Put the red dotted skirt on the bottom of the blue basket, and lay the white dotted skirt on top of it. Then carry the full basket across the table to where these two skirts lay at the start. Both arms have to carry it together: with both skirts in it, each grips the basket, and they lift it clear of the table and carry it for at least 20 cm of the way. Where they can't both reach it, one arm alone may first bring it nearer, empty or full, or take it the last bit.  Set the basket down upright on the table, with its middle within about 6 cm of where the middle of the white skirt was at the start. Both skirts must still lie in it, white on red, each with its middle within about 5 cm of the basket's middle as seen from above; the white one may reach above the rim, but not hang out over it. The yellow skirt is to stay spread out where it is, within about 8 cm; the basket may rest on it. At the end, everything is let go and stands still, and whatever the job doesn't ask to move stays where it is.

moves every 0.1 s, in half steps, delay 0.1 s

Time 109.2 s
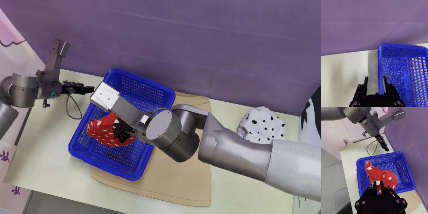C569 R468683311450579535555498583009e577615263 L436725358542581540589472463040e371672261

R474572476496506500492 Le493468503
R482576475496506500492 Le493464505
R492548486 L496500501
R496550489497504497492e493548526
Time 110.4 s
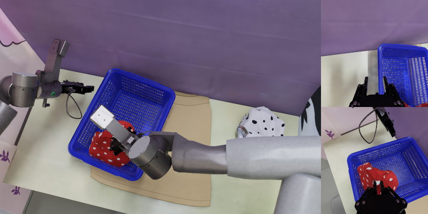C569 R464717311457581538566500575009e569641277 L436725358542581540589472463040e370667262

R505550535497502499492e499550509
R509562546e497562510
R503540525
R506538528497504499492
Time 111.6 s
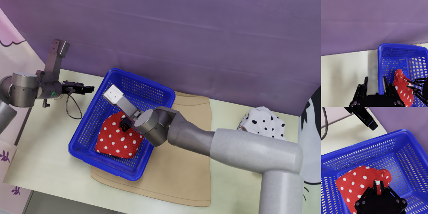C569 R467739335460584538569500573009e564658280 L436725358542581540589472463040e370665262

R505526536e485536499
R505524541
R506520532497500499492
R506516521
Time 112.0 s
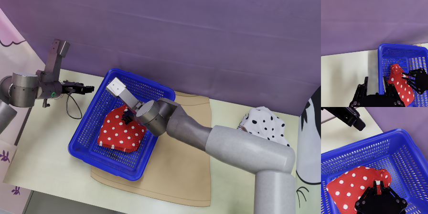C569 R468743342461584537569501573009e561663280 L436725358542581540589472463040e370665262

R506514517e491520499
R503514514e491524499
R500512511497500499492
R499510509
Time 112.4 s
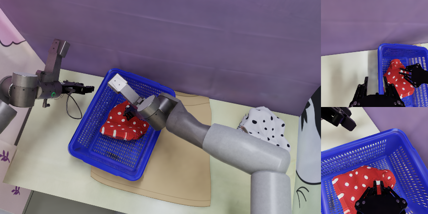C569 R469746347462585536569500573009e559665280 L436725358542581540589472463040e370665262

R502508510
R504510511
R504510511e492520497
R503508507e497522497 Le499488503
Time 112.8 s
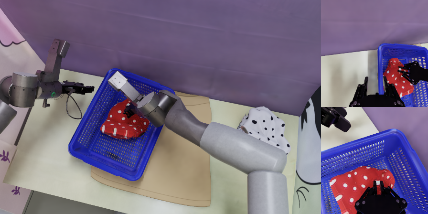C569 R470747349463585536568499573009e557666280 L436725358542581540589472463040e369664262

R497506499496502501532 Le499488503
R499502498497502499532
R499500498500500500526
R499500496500498500507
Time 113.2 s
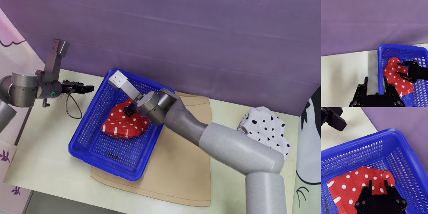C569 R470747350463586536569500573040e556668280 L436724359542581540589472463040e369663262

hold
hold
hold
hold
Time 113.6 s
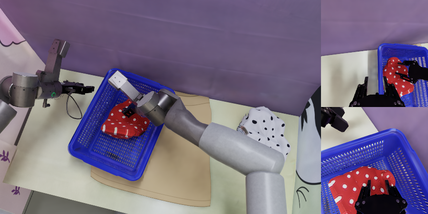C569 R470747349462586536568500573040e557668280 L436725358542581540589472463040e369663262

hold
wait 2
R504476499497502499500
R507450497
R520414501497502497500
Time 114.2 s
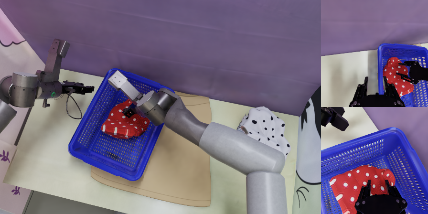C569 R470745348464587534569500573040e558666280 L436725358542581540589472463040e369663262

R532398499496502495500
R555398498499502496500e552454495
R574410491499502496500e566454488
R580444491497504497500
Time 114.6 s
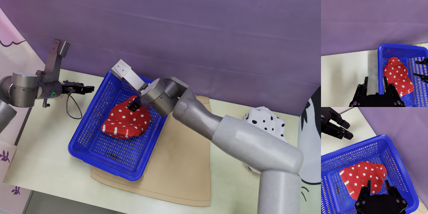C569 R481726346467589531570501572040e566657279 L436725358542581540589472463040e369663262

R574466493
R573482489499502498500
R549488494e533466485
R549496494e532464483
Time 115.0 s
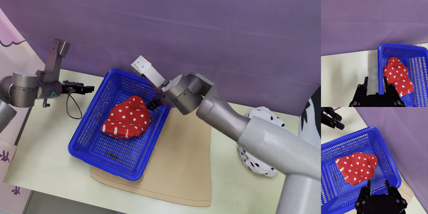C569 R494721344468590531571501571040e578652276 L436725358542581540589472463040e369663262

R565502492499500496500
R580506491
R551504493
R550504491
